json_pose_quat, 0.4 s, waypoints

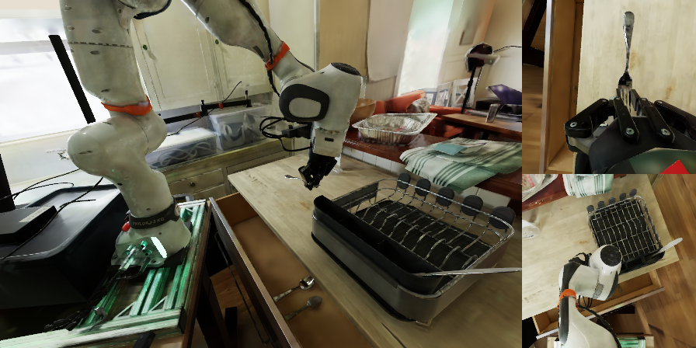R 478 37 154, -13 28 -95, 92 40 -1, 23. Camera 282 -537 497, 6 90 -44, 99 -11 -11
{"arm": {"position": [0.478, 0.037, 0.154], "rotation": [0.132, -0.544, -0.825, -0.082], "gripper": 0.023}}

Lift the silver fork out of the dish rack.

{"arm": {"position": [0.466, 0.110, 0.076], "rotation": [0.145, -0.549, -0.817, -0.097], "gripper": 0.000}}
